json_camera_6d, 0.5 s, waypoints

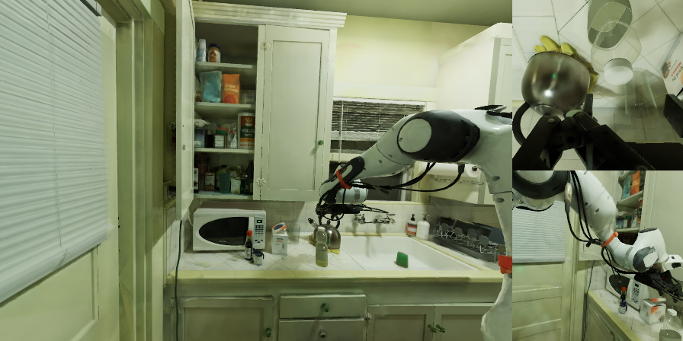R 390 267 923, -5 83 56, -100 -3 -4, 70. Camera 585, 3 -100 -5
{"arm": {"position": [0.390, 0.267, 0.923], "rotation": [0.017, 0.559, -0.829, -0.999, -0.033, -0.042], "gripper": 0.070}}

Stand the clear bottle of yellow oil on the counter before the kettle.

{"arm": {"position": [0.390, 0.266, 0.928], "rotation": [0.010, 0.560, -0.828, -0.999, -0.034, -0.035], "gripper": 0.071}}
